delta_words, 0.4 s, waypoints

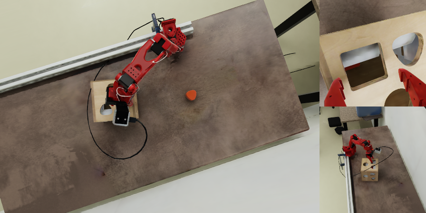R -122 825 46, -29 90 -32, -95 -30 4, 49. Camera 989, 1 100 5, 100 -1 0

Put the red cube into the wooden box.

R left 3 up 31 away 18 cw 2 close 1
